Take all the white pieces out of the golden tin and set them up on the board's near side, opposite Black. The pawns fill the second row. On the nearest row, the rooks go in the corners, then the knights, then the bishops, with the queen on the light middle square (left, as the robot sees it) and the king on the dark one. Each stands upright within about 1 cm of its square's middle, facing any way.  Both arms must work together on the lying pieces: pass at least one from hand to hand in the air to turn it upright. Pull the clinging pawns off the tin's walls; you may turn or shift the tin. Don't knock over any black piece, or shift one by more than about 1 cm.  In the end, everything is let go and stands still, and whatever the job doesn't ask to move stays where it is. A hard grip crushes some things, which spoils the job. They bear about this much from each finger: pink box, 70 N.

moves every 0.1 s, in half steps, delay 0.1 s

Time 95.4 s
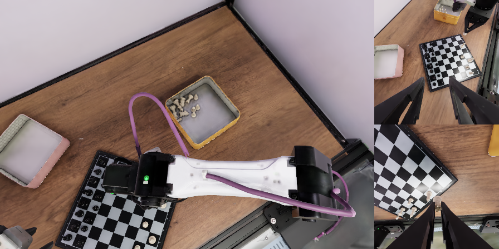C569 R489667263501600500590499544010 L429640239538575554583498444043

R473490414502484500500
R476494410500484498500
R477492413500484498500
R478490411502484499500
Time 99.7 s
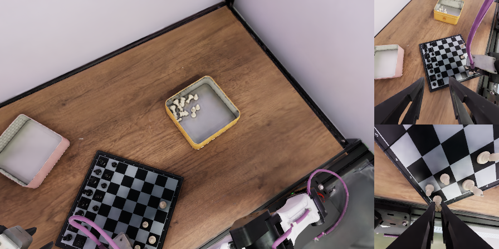C569 R475682218501600502573498569010 L429640239538575554583498444043

hold
hold
hold
hold
R500502500500500498520
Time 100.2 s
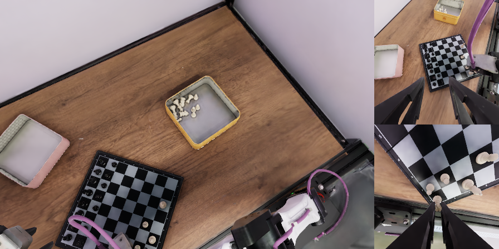C569 R475681218501600501573499568010 L429640239538575554583498444043

R500502500500500498520
R500502500500500500516
hold
hold
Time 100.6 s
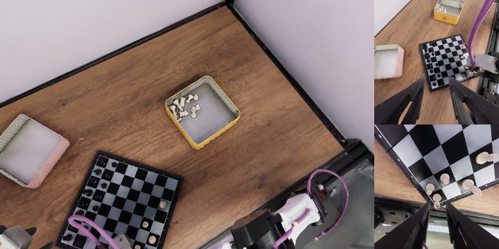C569 R475681218501600501573499568029 L429640239538575554583498444043

hold
R500482500
R500460500
R504436517500502500500
R510416535500506500500
R524434565500510498500
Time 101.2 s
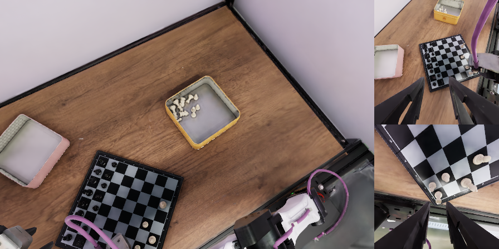C569 R474677218500600501573500568029 L429640239538575554583498444043

R531450587500516498500
R533470594500516498500
R533490594501516496500
R527502586500514498500
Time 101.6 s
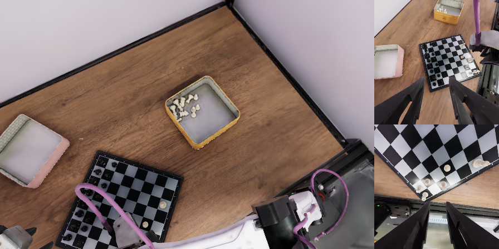C569 R479669231501600501579498561029 L429640239538575554583498444043

R523506579500512500500
R522504583500510502500
R517498584499510506500
R518496582499510506500
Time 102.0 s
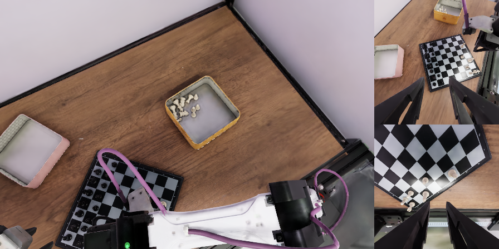C569 R485670244504600502585496553029 L429640239538575554583498444043

R517498584499510504500
R520500583499508504500
R520504581500508502500
R524504582500508502500
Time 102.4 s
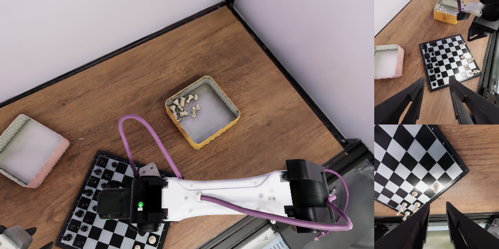C569 R488669258502600501589497545029 L429640239538575554583498444043

R522502583500508502500
R522502581500508502500
R524502584500508502500
R526502584498508501500
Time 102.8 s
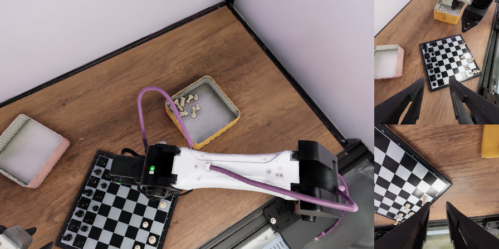C569 R492669271502600501593498536029 L429640239538575554583498444043

R524502580498508500500
R524502582498508500500
R524504580498508500500
R525504578498506501500
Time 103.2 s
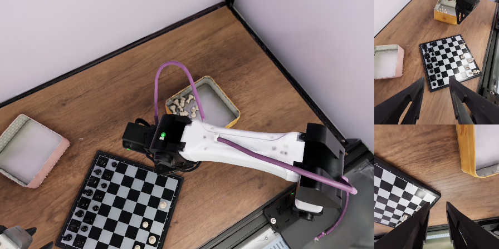C569 R496669285502600501596498528029 L429640239538575554583498444043

R526504582500508502500
R526504582498508501500
R523504579498508501500
R520502581498508500500
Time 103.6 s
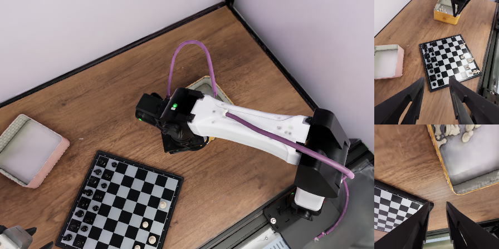C569 R501669298502600501598498519029 L429640239538575554583498444043

R517504584498508501500
R513508583498506500500
R522518581495506497500
R522522573493506494500
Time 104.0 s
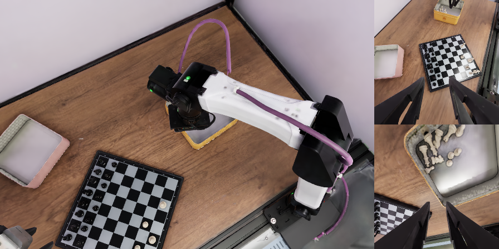C569 R505667312499600503599501510029 L429640239538575554583498444043

R518522562493504494500
R515520551493502494500
R509518531493500494500
R507526522493498494500
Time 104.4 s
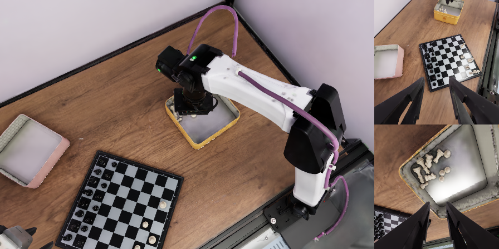C569 R507667322499600503600501504029 L429640239538575554583498444043

R508530516493498496500
R507534516495498497500
R506536518495498497500
R504538517495498497500
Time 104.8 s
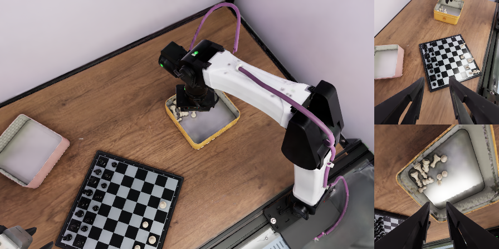C569 R509668325500600502600500502029 L429640239538575554583498444043

R503542515493496496500
R502542517495498497500
R502540517495498497500
R499534512496496499500
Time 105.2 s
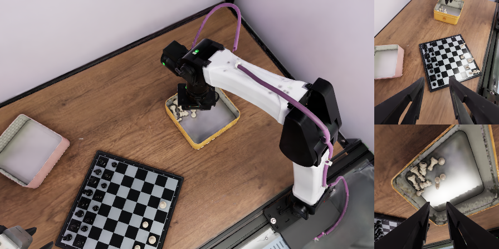C569 R510670326501600502600499501029 L429640239538575554583498444043

R498530508495496497500
R499528506495496497500
R500528502495496497500
R499526504495496497500
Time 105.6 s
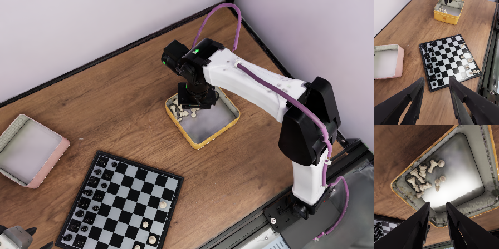C569 R510671327501600502600499501029 L429640239538575554583498444043

R499526504495496497500
R499522504496496499500
R497514503
R495500503
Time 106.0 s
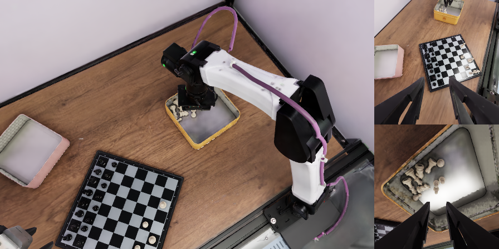C569 R510674328503600500600497502029 L429640239538575554583498444043

R496496501
R499496498
R499496498
R499496498
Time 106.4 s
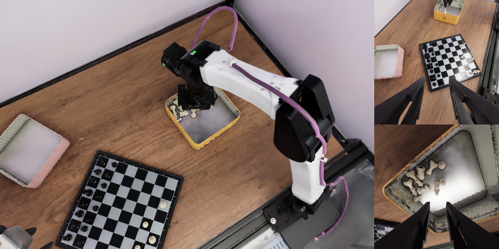C569 R510675328502600500600498503029 L429640239538575554583498444043

R500496498
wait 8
R499514496
R497528495
R497532495
R494530499
R491528502
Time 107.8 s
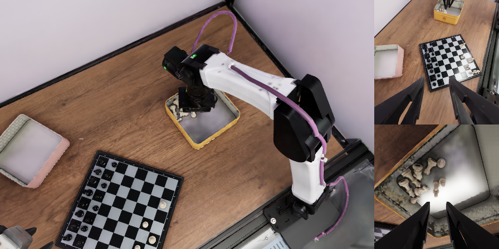C569 R511678327502600500600498503029 L429640239538575554583498444043

R494528501
R494528501
R496530499
R496528499
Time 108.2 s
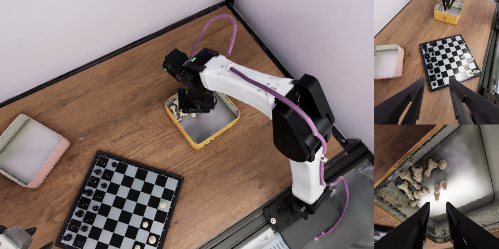C569 R510680328501600501600499503029 L429640239538575554583498444043

R499532498
R500534500
R500534500
R500530498
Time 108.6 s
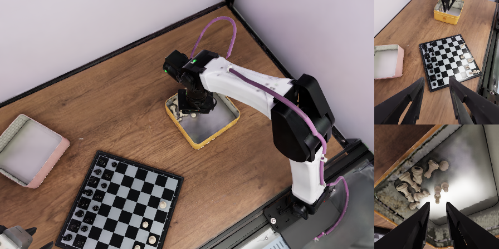C569 R510682328500600501600500503029 L429640239538575554583498444043

R499526496
R501526496495500495500
R501524496495500495500
R501524494495500495500
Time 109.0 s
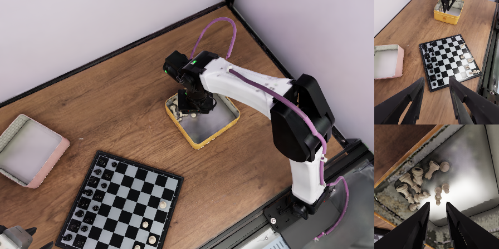C569 R510682328500600502600500503029 L429640239538575554583498444043

R501522496497500495500
R500514498
R500506500
hold
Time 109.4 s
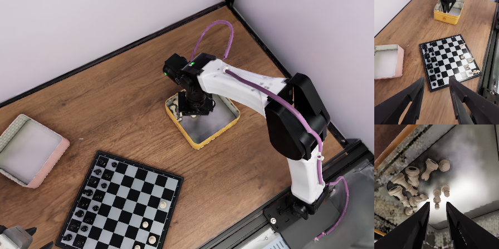C569 R510685328502600500600498503029 L429640239538575554583498444043

hold
hold
R500500500500500500476
R500500500500500500476
R500500498498500500486
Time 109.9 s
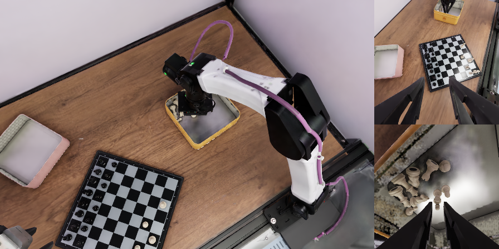C569 R510685328502600500600498503013 L429640239538575554583498444043

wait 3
R500482500
R500462500
R500430502
R500400500
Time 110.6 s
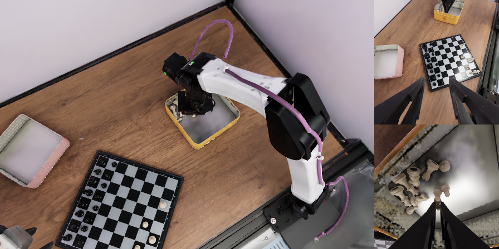C569 R510684328502600500600498503007 L429640239538575554583498444043

R492392471
R487392441
R480418411499498498500
R472434399502496500500
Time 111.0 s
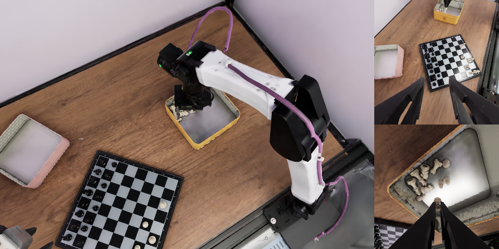C569 R507674326503600499600497503007 L429640239538575554583498444043

R472446409
R477460413
R481470415501504502500
R480476419
